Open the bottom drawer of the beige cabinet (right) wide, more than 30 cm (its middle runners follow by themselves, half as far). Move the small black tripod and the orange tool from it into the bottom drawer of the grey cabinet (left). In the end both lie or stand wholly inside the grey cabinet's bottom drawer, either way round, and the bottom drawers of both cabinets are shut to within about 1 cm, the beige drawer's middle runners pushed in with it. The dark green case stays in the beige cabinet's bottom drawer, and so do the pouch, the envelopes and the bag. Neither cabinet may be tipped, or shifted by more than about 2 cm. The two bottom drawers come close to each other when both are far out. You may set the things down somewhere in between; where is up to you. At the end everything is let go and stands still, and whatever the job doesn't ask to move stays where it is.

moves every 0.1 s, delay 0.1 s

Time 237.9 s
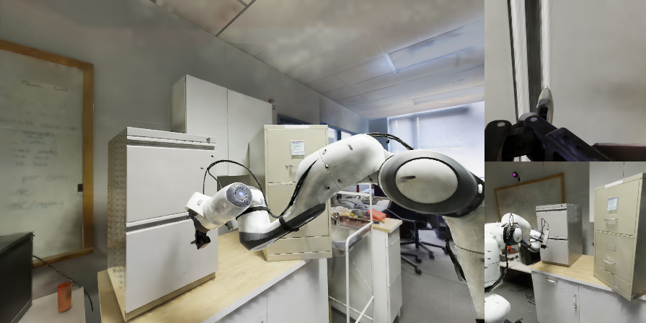C499 R447562434443548567532588464089e585507342

R490492504502497502500
R494493503502498502500
R495495503
R496496503
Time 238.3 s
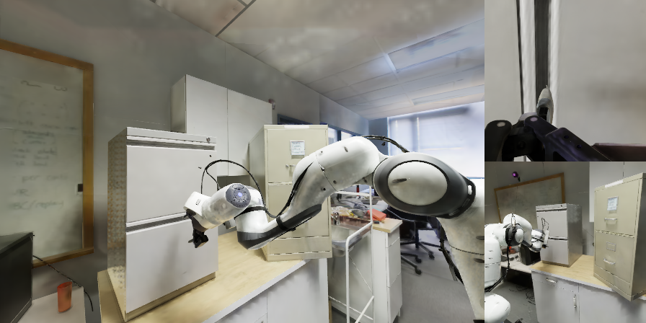C499 R446561435442547567532589466089e584508344

R496497503
R498499503
R498499502
R499500500
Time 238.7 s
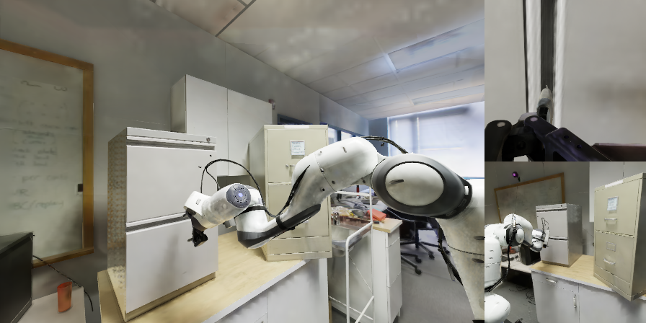C499 R445560436441545566531589467089e584509345

hold
hold
hold
R499502501
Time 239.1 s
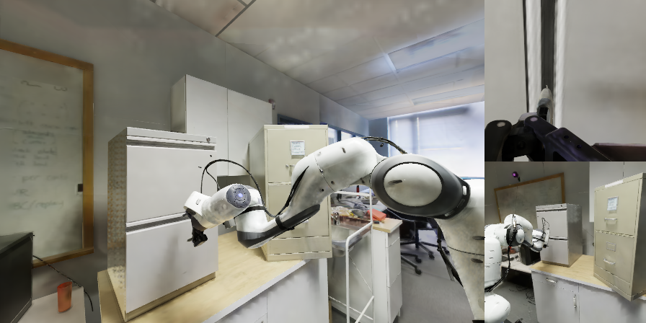C499 R445560436440545566530589466089e583509345

R498504503
R496505504
R495507506
R495506506
R494506506
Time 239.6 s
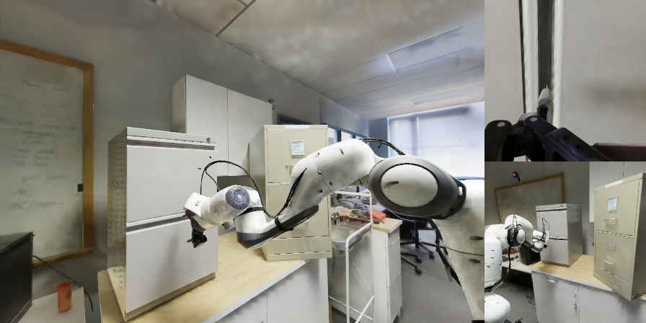C499 R444562437441545566531589466089e582510346

R493505506
R493505507
R492505507
R492505507
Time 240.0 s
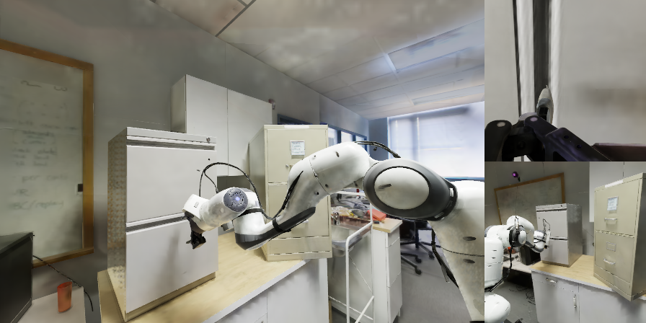C499 R442564438441546566531589466089e581511348

R492505507
R494503505
R494502506
R494502506
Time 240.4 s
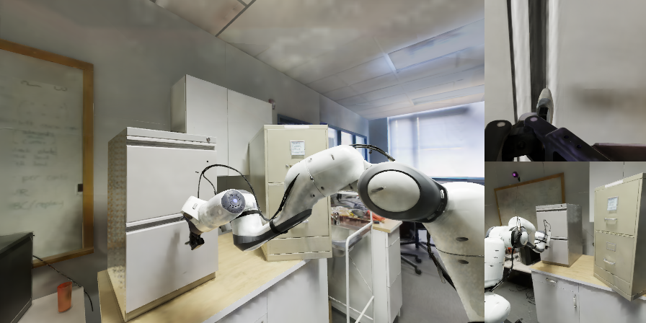C499 R441565440441546566530589466089e579513349

R493503507
R493504507
R492504508
R492504508
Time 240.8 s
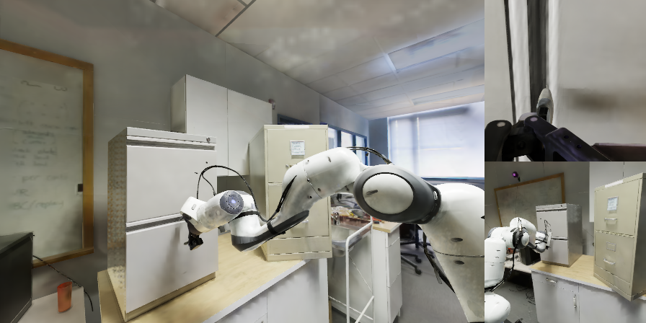C499 R439566442440545566530589466089e578514351

R494503506
R494503506
R494503506
R493504507
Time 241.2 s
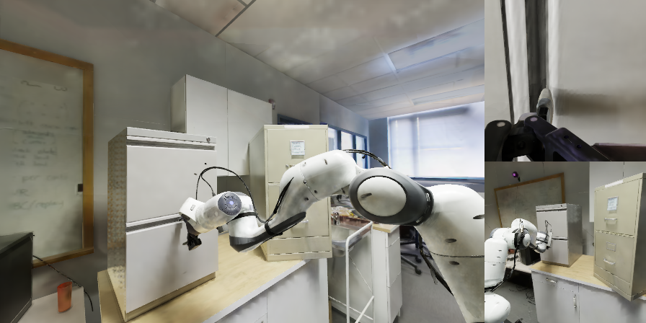C499 R438567443440545566529589466089e576515352

R492506508
R492507508
R492508509
R493508507
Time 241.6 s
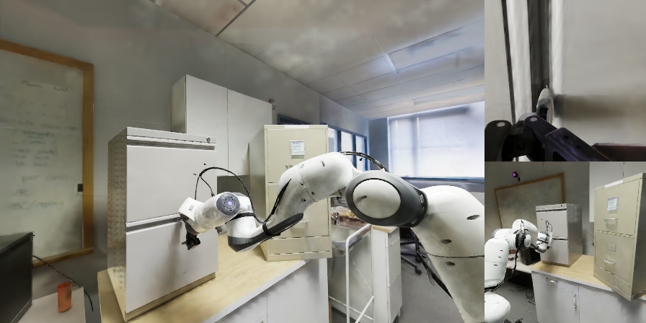C499 R436567445440545566529589466089e575516353

R500500500500500500500
hold
R501500499
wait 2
R501511499
R501521499
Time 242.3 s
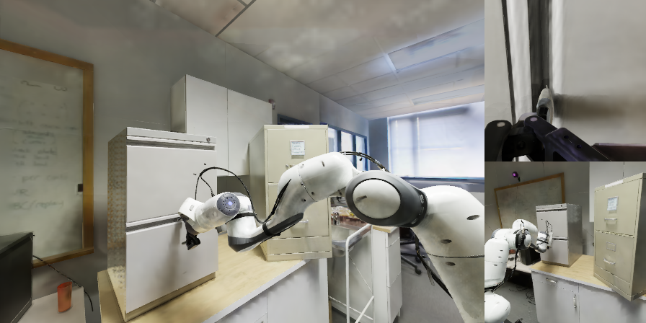C499 R436567445440544566529590466089e575517353

R502539498
R503556497
R512559487497500498500
R520561477495500497500
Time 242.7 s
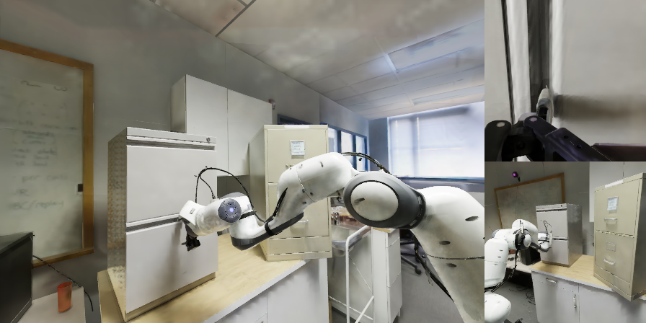C499 R436567445438538569525592471089e574517352

R529562468493500495500
R537563459492501494500
R549563447491501493500
R558563437491501492500
